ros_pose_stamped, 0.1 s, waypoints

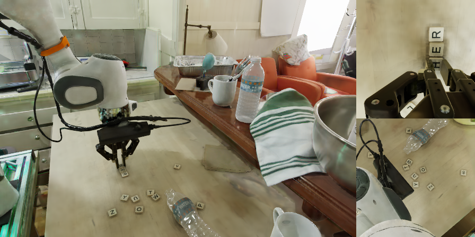R 362 -15 16, 1 0 -100, -100 0 -1, 17. Camera 280 -588 474, 40 79 -46, 90 -43 3
pose: {position: {x: 0.3616, y: -0.0146, z: 0.0161}, orientation: {x: -0.707, y: 0.707, z: -0.002, w: 0.002}}
gripper: {position: 0.0172}

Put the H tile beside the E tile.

pose: {position: {x: 0.3616, y: -0.0153, z: 0.0165}, orientation: {x: -0.708, y: 0.706, z: -0.001, w: -0.002}}
gripper: {position: 0.0408}
